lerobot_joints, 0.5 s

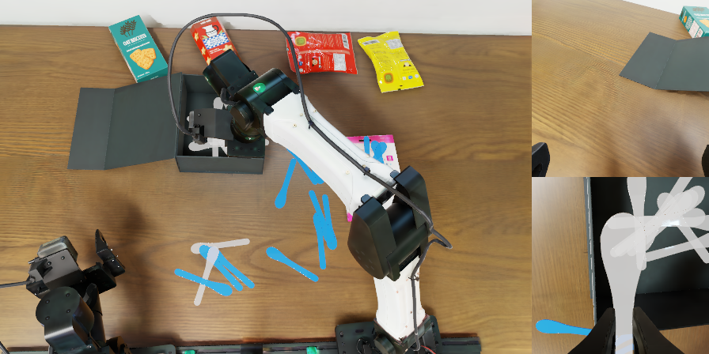R joints 34 121 107 -64 0 -51, 391 2 136, 19 12 -97, 98 -9 18, 11. L joints 11 1 7 -29 -3 -7, 211 304 135, 89 25 -39, 30 -95 8, 90. Camera 31 45 924, 33 -10 -94, -11 -99 7
{"right_j1.pos": 33.7, "right_j2.pos": 120.7, "right_j3.pos": 107.4, "right_j4.pos": -63.6, "right_j5.pos": 0.2, "right_j6.pos": -51.3, "right_grip.pos": 12, "left_j1.pos": 10.6, "left_j2.pos": 0.9, "left_j3.pos": 6.8, "left_j4.pos": -29.1, "left_j5.pos": -3.4, "left_j6.pos": -7.1, "left_grip.pos": 100}

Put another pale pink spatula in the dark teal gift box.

{"right_j1.pos": 31.4, "right_j2.pos": 137.1, "right_j3.pos": 128.5, "right_j4.pos": -62.9, "right_j5.pos": 0.7, "right_j6.pos": -41.6, "right_grip.pos": 0, "left_j1.pos": 10.6, "left_j2.pos": 0.9, "left_j3.pos": 6.8, "left_j4.pos": -29.1, "left_j5.pos": -3.4, "left_j6.pos": -7.1, "left_grip.pos": 100}
